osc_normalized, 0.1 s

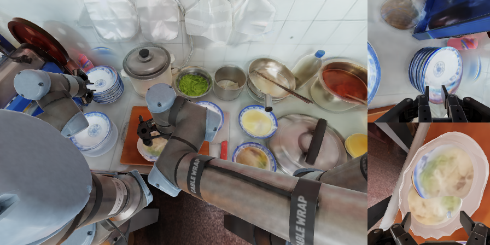R 306 88 104, 0 0 -100, 91 41 0, 88. L 504 456 185, 60 13 -79, 75 23 61, 26. Camera 73 0 744, 45 7 -89, 8 -100 -4

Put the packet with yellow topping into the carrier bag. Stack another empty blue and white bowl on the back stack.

[0.000, 0.000, 0.000, 0.000, 0.000, 0.000, -0.99, 0.002, 0.002, 0.001, 0.000, 0.000, 0.000, 0.40]
